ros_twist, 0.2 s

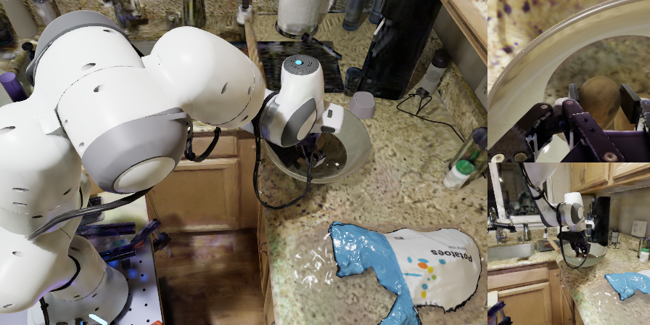R 585 171 77, 19 3 -98, -22 97 -1, 46. Camera 251 -358 863, 17 57 -80, 96 -29 0

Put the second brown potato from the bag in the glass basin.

twist: {linear: {x: 0.001, y: 0.007, z: -0.046}, angular: {x: 0.01, y: 0.00, z: 0.01}}
gripper: {position: 0.006}
